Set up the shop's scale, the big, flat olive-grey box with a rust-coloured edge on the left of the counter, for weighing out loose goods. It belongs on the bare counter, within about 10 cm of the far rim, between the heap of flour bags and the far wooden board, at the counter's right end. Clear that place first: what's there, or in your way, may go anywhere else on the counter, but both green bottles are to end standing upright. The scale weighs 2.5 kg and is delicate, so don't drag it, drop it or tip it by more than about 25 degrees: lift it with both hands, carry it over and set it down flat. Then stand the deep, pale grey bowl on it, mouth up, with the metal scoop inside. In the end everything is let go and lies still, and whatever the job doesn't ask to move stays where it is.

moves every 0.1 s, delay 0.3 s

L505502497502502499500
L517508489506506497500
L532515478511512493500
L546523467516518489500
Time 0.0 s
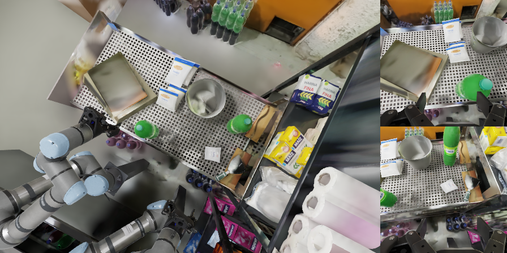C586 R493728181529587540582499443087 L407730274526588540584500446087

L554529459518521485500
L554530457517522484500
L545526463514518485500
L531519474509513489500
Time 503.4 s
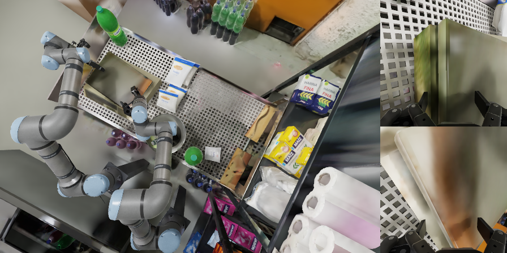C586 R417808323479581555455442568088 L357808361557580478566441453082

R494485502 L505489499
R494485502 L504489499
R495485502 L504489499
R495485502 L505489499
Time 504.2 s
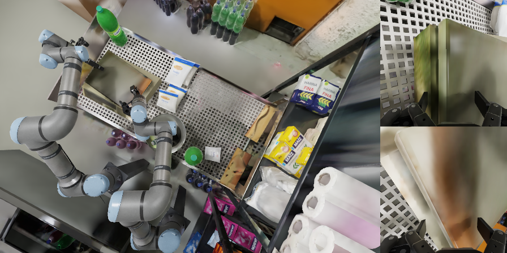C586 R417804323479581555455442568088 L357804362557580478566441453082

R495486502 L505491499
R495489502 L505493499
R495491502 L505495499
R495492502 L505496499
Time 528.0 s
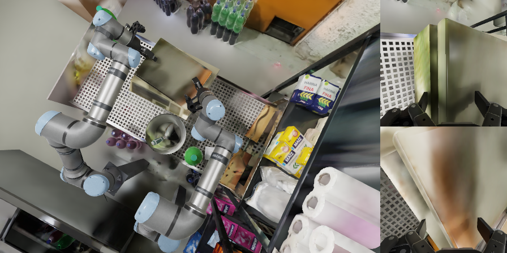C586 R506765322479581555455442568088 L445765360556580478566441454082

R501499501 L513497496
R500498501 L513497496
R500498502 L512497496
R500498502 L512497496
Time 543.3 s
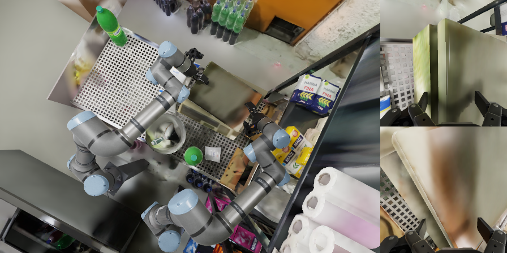C586 R576774294479581555455442568088 L515774331557580479566441454082

R498506501 L510505493
R497505502 L509504493
R497505502 L509504494
R497505502 L508504494
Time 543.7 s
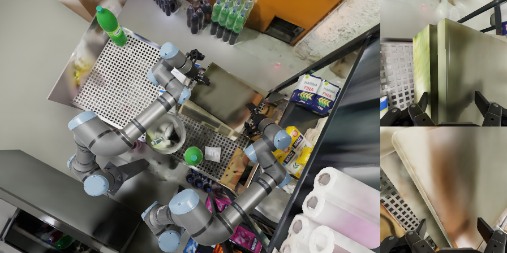C586 R577775293479581555455442568088 L516775330557580479566441454082

R496505502 L508505494
R496505502 L508505494
R496504503 L508504494
R496504503 L508503494
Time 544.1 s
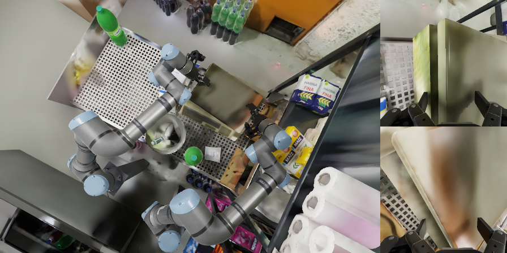C586 R578777292479581555455442568088 L517776330557580479566441454082

R496504503 L507503494
R495504503 L507503494
R495504503 L507503495
R495503503 L507503495
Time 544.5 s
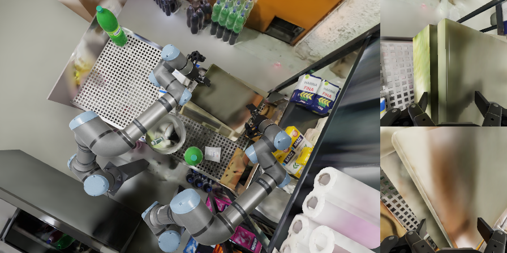C586 R579778292479581555455442568088 L518777329557580479566441454082

R495503503 L508503495
R495503503 L508503495
R495504503 L508503494
R495503503 L507502494
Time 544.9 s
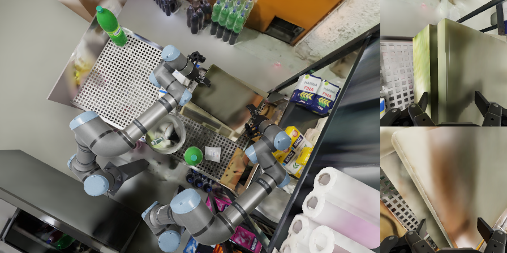C586 R579779292479581555455442568088 L518778329557580479566441454082

R495503503 L507502494
R495503503 L507502494
R495502503 L507502495
R495502504 L507501495
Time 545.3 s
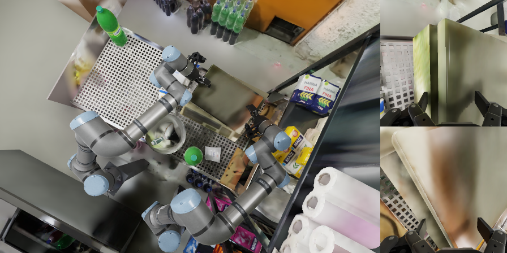C586 R579780291479581555455442568088 L518779329557580479566441454082

R495501504 L507500495
R494501504 L506500495
R494500504 L506499495
R494500504 L506499496
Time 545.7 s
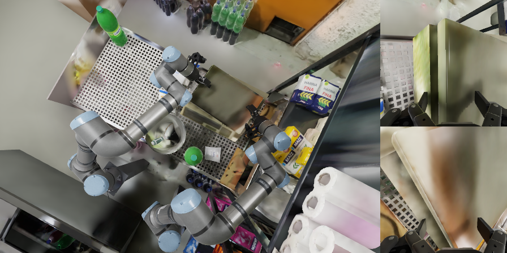C586 R579780291479581555455442568088 L518780329557580479566441454082

R494500504 L506499496
R494500504 L506499496
R494500504 L506499496
R494500504 L506499496
R494499504 L506499496
R494499504 L506498496
R494499504 L506498496
R494500504 L506499496
R494501504 L506501495
R494503504 L506502495
R494504503 L506504495
R494507503 L506506495
R494508503 L506508494
R493510503 L505510494
R493511503 L505511494
R493512502 L505512494
R493512502 L505512494
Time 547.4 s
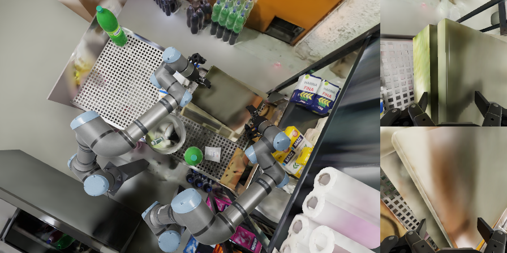C586 R579782291479581555455442568088 L518781328557580479566441454082

R493512502 L505512494
R493513502 L505513494
R493513502 L505513494
R493513502 L505513494
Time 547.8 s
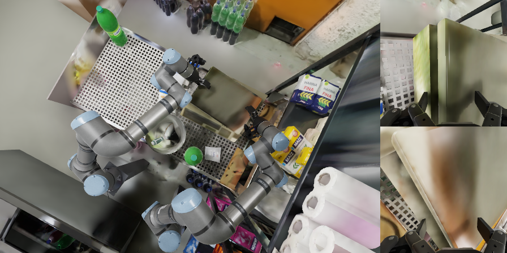C586 R579785291479581555455442568088 L518784328557580479566441454082

R493513502 L505513494
R493513502 L505513493
R493513502 L505513493
R493513502 L505513493
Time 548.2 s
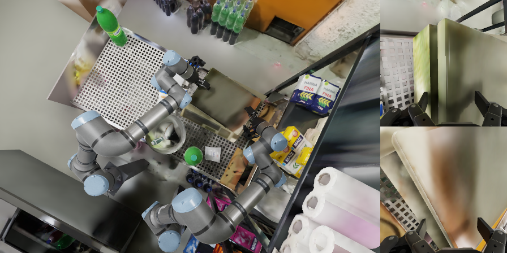C586 R579788290479581555455442568088 L518787328557580479566441454082

R493513502 L505513494
R493513503 L505513494
R493513503 L505513494
R493513503 L505513495
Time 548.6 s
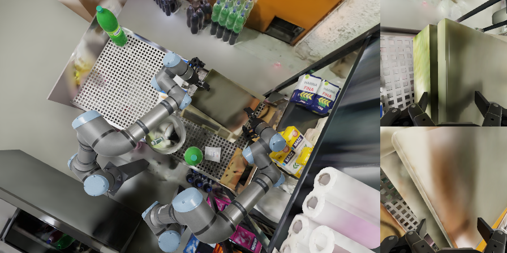C586 R579791290479581555455442568088 L518791327557580479566441454082

R493513504 L505513495
R494513504 L506513495
R494513504 L506512495
R494513504 L506512495
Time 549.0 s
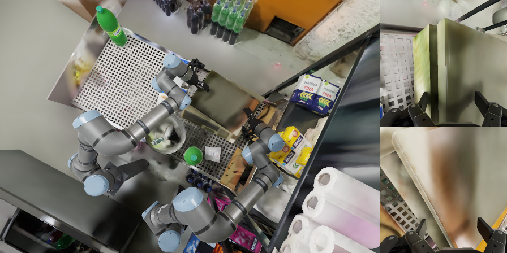C586 R579794289479581555455442568088 L517794327557580479566441454082

R494513504 L506512495
R494513504 L506512495
R493513504 L506512495
R493513504 L506512495
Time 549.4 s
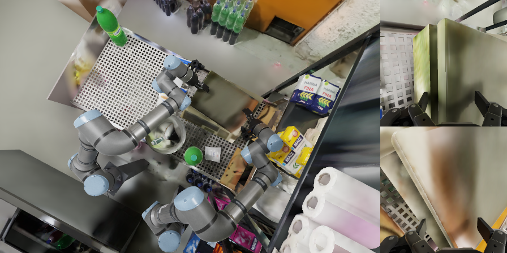C586 R579797289479581555455442568088 L517797327557580479566441454082

R493513504 L506512495
R493513504 L506512495
R493510504 L506509495
R493510504 L506509495
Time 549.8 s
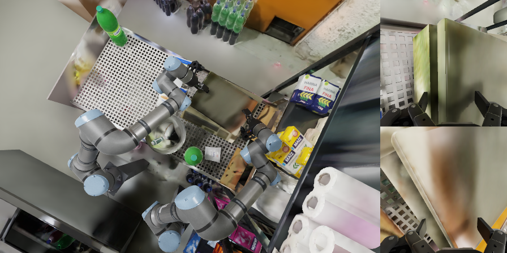C586 R579800289479581555455442568088 L517801326557580479566441454082

R494509504 L506508495
R494508504 L506507495
R494506504 L506505495
R493506504 L506505496
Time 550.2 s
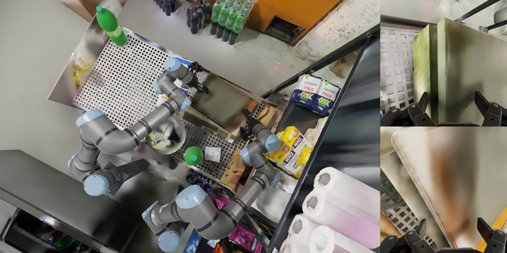C586 R579803289479581555455442568088 L517803326556580479566441454082

R493506503 L506505496
R493506503 L506505496
R493505503 L506504495
R493505504 L506504495
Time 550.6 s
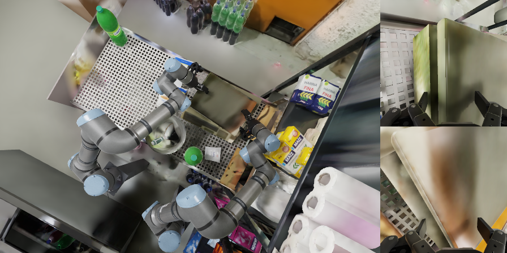C586 R579805289479581555455442568088 L517805326556580479566441454082

R494504504 L506503495
R494504504 L506503495
R494503504 L506502495
R494504504 L506502495
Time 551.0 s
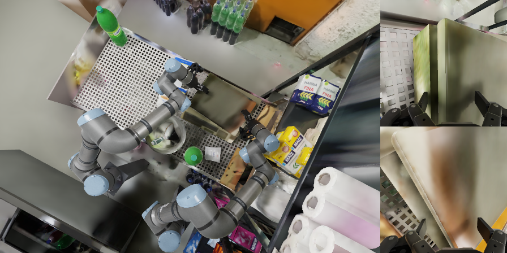C586 R579806289479581555455442568088 L517806326556580479566441454082

R493504504 L506503496
R493503504 L506502496
R493503504 L506502496
R493503504 L506502496
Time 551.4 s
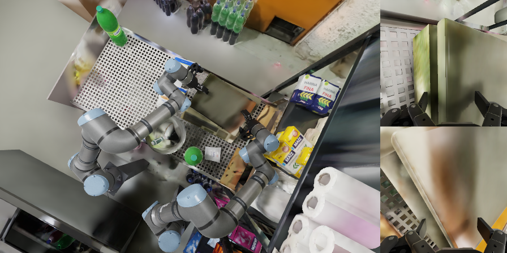C586 R579807289479581555455442568088 L517807326556580479566441454082

R493503504 L506501495
R493503504 L506501495
R493503504 L506501495
R493503504 L506501496
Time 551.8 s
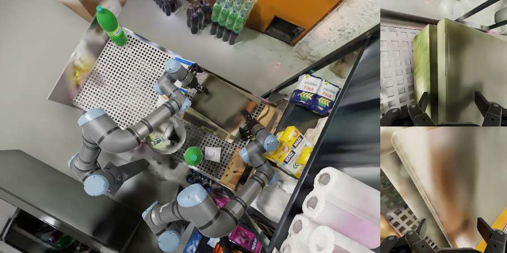C586 R579808289479581555455442568088 L517808326556580479566441454082

R493502504 L506501496
R493502504 L505501496
R493502503 L505501495
R493502503 L505501495
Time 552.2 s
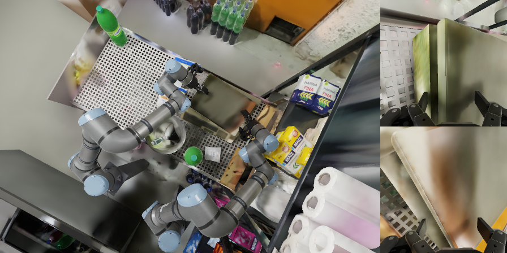C586 R579808289479581555455442568088 L517809326556580479566441454082

R493501503 L505501495
R494501504 L505500496
R494500504 L506499496
R494500504 L506499496
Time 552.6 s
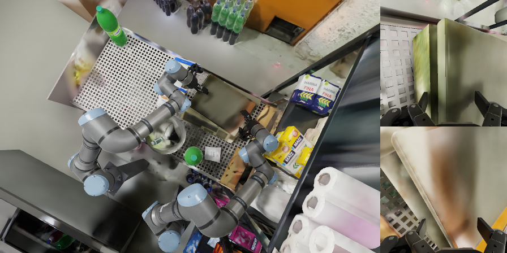C586 R579809289479581555455442568088 L517809326556580479566441454082

R494500504 L506499496
R494500504 L506499496
R494500504 L506499496
R494500504 L506498496
R494500504 L506498496
R494500504 L506498496
R494500504 L506498496
R494500504 L506498496
R494500504 L506498496
R495501503 L505498497
R496501502 L504499497
R497501502 L503499498
R497501501 L502500499
R498502500 L501500500
R499502500 L500500500
R500502499 L499500501
R501502499 L498499502
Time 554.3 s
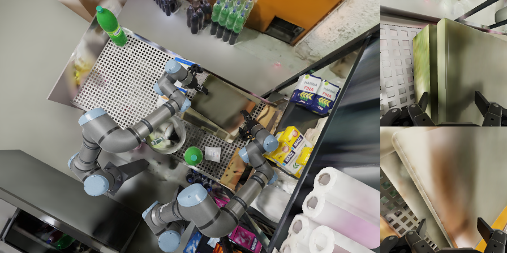C586 R579809289479581555455442568088 L517810326556580479566441454082

R502501498 L497498502
R503500497 L496497503
R504496496 L495493504
R504492496 L495489504
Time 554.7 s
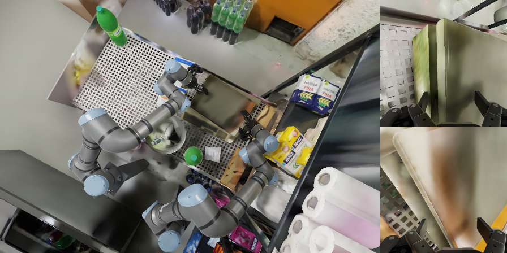C586 R579809289478580556455441567087 L517809326557579478566440454082

R503486497 L495484504
R503480498 L497480504
R502477498 L497478503
R502480499 L498480503
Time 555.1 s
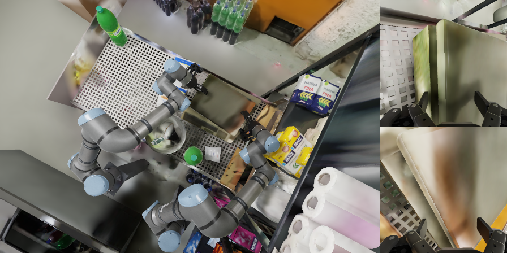C586 R579808288478580555455441567087 L516808326557579478565440454082

R501485499 L498485503
R501490499 L498491503
R501494499 L499495502
R501497500 L499498502
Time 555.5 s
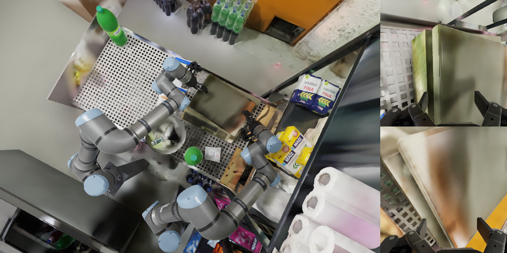C586 R580804288478580555455441567087 L516803327557579478565440454082

L499499502
L499499502
hold
hold
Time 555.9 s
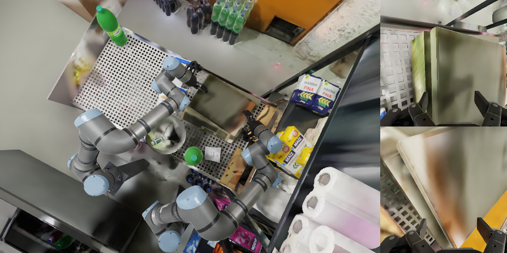C586 R580802288478580555455441567087 L516802327557579478565440454082

hold
hold
hold
R500497500 L499495499
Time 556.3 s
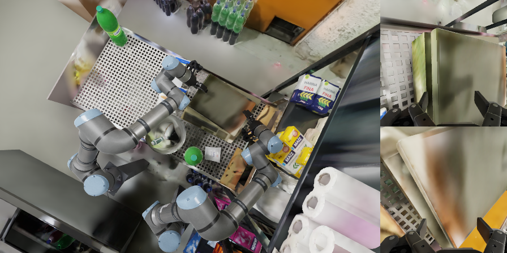C586 R580802288478580556455441567087 L515801327557579478565440454082

R500493500 L498490498
R500489500 L496484497
R500486500 L495479497
R500484500 L495477497
R500484499 L495476496
R500485500 L495478497
R500486499498500499500 L493479495
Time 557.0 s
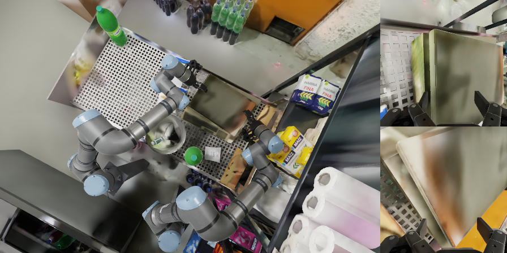C586 R580800288478580556455441567087 L515799327557579478565440454082

R500487498497500498500 L491480494501501501500
R501488497496500497500 L488481493
R501488497495501497500 L486482492
R501489497495501497500 L485483492
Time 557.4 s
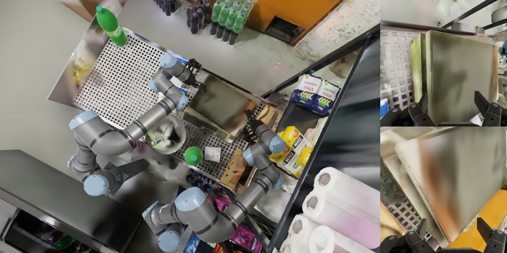C586 R580796288478580556455441567087 L514793326557579478565440454082

R501489497494501497500 L485482491
R501490498495501497500 L486484492501500501500
R501490496495501497500 L485486491
R502491495495501497500 L484487491502500502500
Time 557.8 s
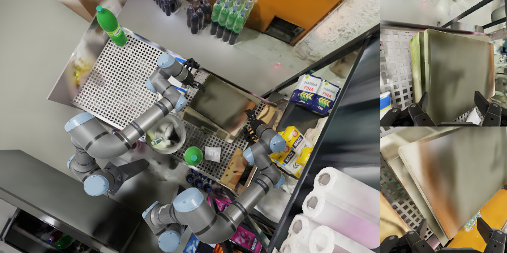C586 R580793287480583552454445570087 L511788324556580478565441453082

R503491494495501497500 L482488490503501502500
R503491493494500497500 L481489489503501502500
R504491492494500497500 L481489489503501502500
R504491492494500497500 L481489488503501503500
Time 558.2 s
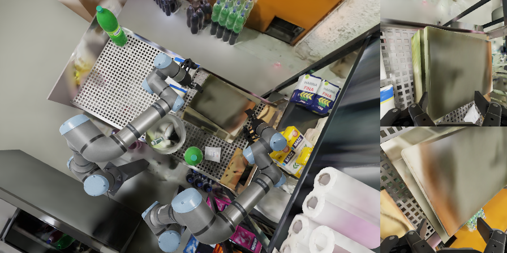C586 R581791286483585549453449572087 L507784322556580479566442452082

R503492492495500497500 L483490489503501502500
R503493492495501497500 L482491489503501503500
R504494491495501497500 L482492488503501502500
R504495491494501497500 L481493487503501502500
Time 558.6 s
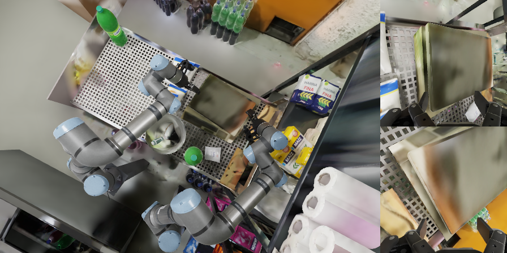C586 R582789284484588545452453574087 L503782320555581480566444450082

R505495490494501497500 L480493487503501502500
R505495490494501496500 L480493487503501503500
R505495490494501496500 L480493487503501503500
R504495491495501497500 L482494488503501502500
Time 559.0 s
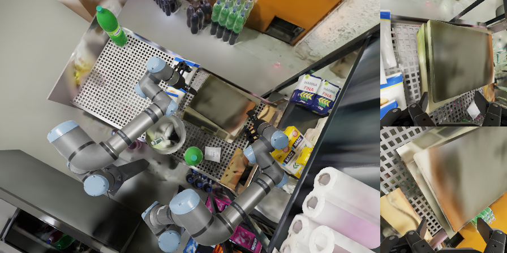C586 R583788282487590541452458577087 L498779317553583482567446448082

R504496491495500497500 L481495487503501502500
R504496490495500497500 L481496487503501502500
R505497490495500497500 L481496487503501502500
R505497490494500497500 L480496487503501502500
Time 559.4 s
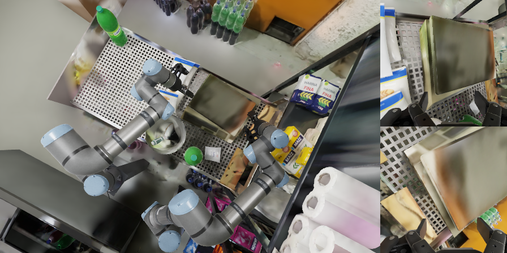C586 R584786280490592537451463579087 L493777314551584483567449447082

R505497489494501497500 L480496487503501503500
R505497489494501497500 L480496487503501503500
R504497490495501497500 L481497488503501502500
R505498490495501497500 L481498487503501502495
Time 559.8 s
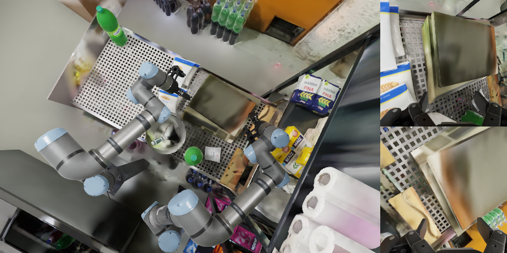C586 R585786277492594533450467580087 L489776312550585485568451445082

R505498490495501497500 L480498487503501502495
R505498490495501497500 L480498487503501502495
R505498489494501497500 L480498487503501502490
R505498489494501496500 L479498487503501503500
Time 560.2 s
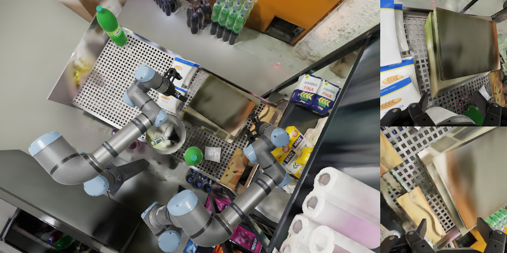C586 R587785275495596529450473582087 L484775309548587487568454443082

R505498489494501496500 L479498487503501503500
R505498490495500497500 L481499488503501502500
R503499493496500498500 L481500487503501502500
R502499495 L480500487503501502500
